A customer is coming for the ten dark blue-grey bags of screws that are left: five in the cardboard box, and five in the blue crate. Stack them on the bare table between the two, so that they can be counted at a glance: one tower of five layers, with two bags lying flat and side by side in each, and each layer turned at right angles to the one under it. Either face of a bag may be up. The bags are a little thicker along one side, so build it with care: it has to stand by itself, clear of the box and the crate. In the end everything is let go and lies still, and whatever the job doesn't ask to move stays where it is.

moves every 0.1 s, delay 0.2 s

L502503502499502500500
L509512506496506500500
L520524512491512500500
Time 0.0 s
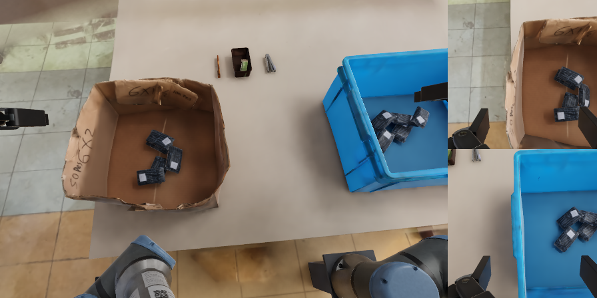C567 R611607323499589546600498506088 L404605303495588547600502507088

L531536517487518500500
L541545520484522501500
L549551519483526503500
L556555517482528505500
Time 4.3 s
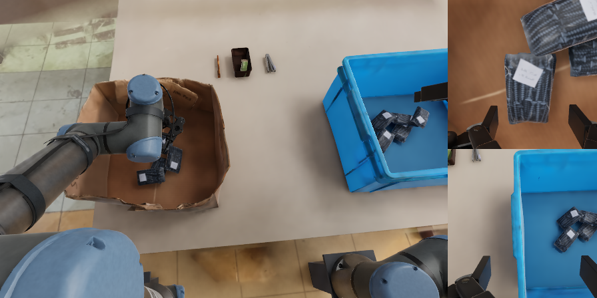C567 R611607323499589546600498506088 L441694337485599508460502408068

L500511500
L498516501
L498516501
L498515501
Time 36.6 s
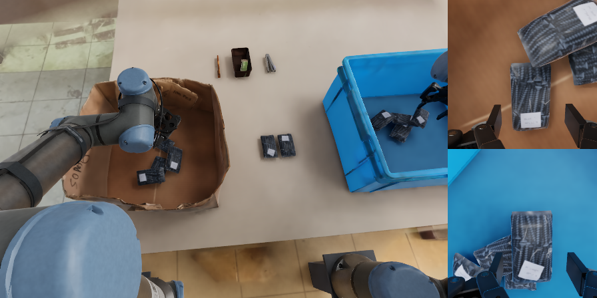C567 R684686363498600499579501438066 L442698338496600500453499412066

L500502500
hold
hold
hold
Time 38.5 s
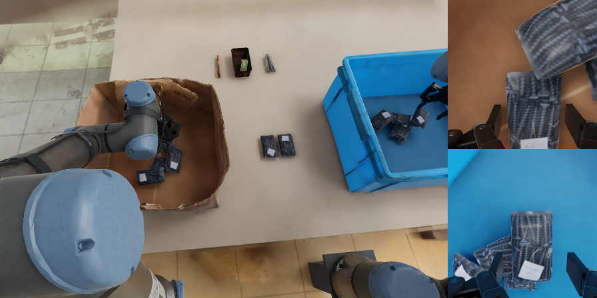C567 R684686363498600499579501438066 L442709338497600500452499412065

L500496500500500500460
L500496500500500500460
L500498501500500500460
L499492501501500500460
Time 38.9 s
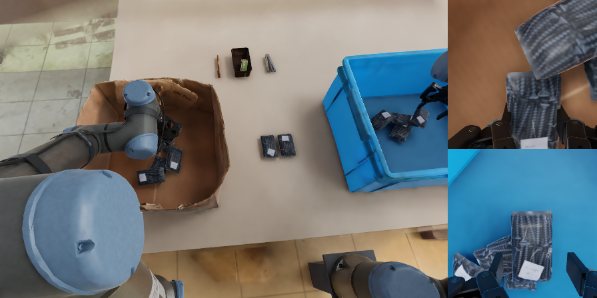C567 R684686363498600499579501438066 L442709338497600499452498412043

L499486501501500500460
L500482500
L500483501
L500484502
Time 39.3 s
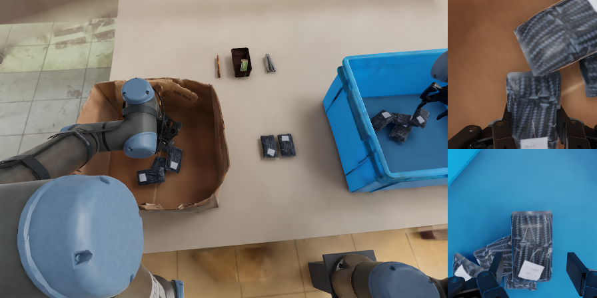C567 R684686363498600499579501438066 L442706338497600500452498412042

L500485501
L500490501
L500495501
hold
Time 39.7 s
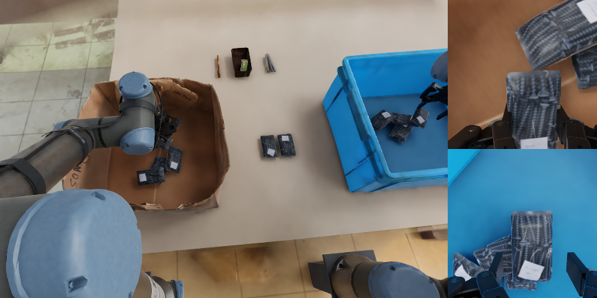C567 R684686363498600499579501438066 L442702338497600500452498412042

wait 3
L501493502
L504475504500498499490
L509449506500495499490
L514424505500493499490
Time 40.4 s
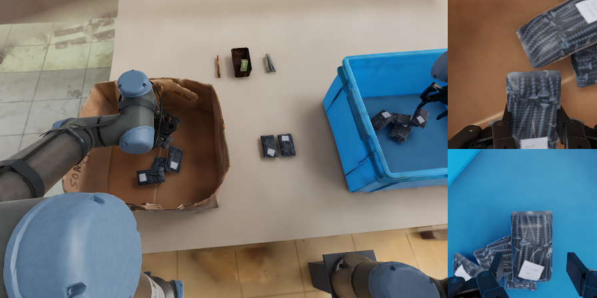C567 R684686363498600499579501438066 L442699338498600500452498412042

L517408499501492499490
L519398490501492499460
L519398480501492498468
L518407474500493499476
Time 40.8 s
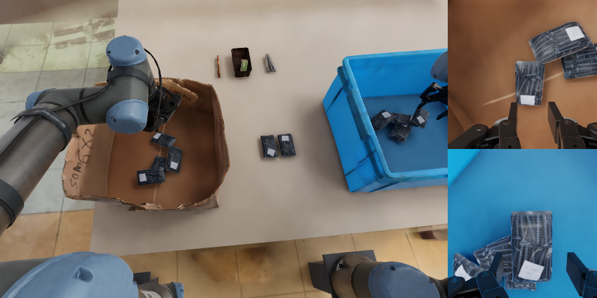C567 R684686363498600499579501438066 L446676339499600499458499409033

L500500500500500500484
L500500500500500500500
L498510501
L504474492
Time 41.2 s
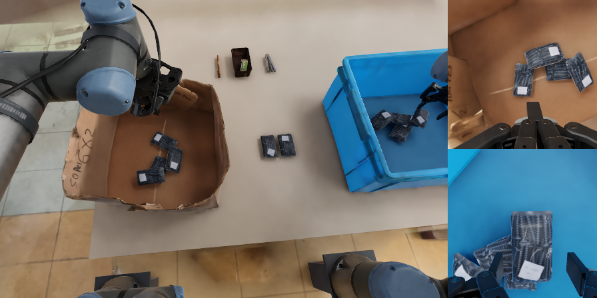C567 R684686363498600499579501438066 L451651335500600500465500406000

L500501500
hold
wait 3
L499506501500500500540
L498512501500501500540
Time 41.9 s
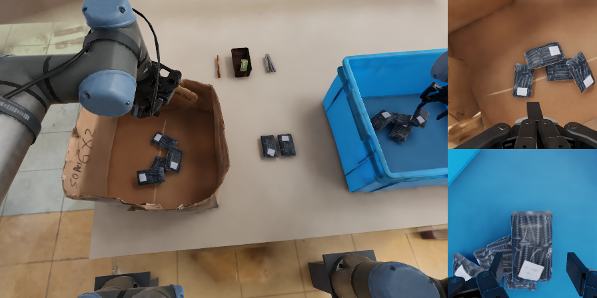C567 R684686363498600499579501438066 L452649334500600500465500406000

L498517501500501500540
L498517501500501500540
L498517501500501500540
L497517501500501501527
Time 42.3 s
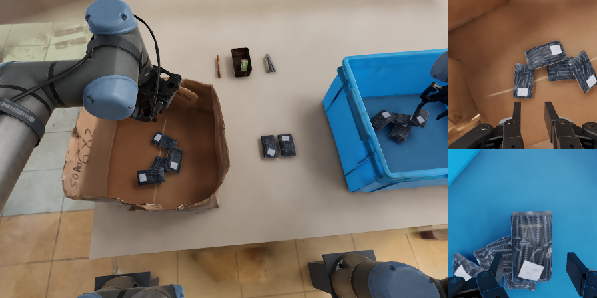C567 R684686363498600499579501438066 L451652334500600500465500406026

L498517501500501501515
L498513501
L499513501500501500500
L498514501
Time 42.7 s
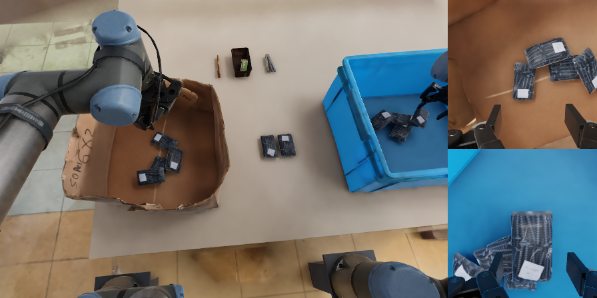C567 R684686363498600499579501438066 L450659335499600500464500407066

L498517502500502500500
L498517502
L498517501
L497517501500501500500
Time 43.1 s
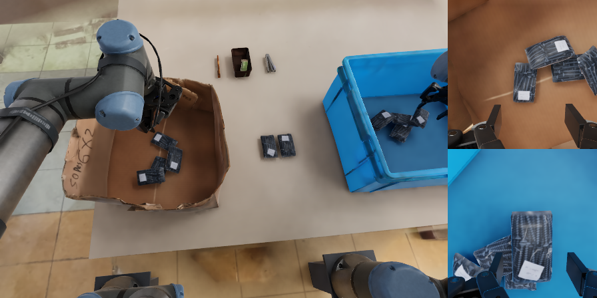C567 R684686363498600499579501438066 L450663335499600500463500407066

L498516501
L498517502
L499511500
L498512501500501501500
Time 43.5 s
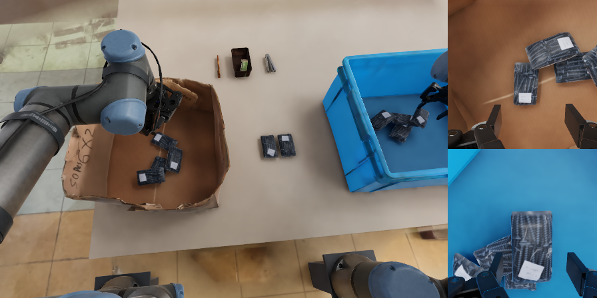C567 R684686363498600499579501438066 L449670336499600501461500408066

L498512501
L498517501500502501500
L498517501
L498517501
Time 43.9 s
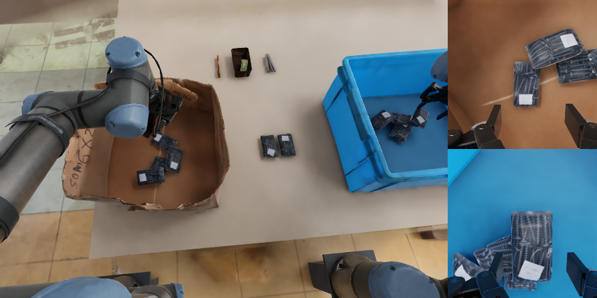C567 R684686363498600499579501438066 L448674337499600501460500408066

L497516501500501500500
L498516501
L498515501
L498516501500501500500
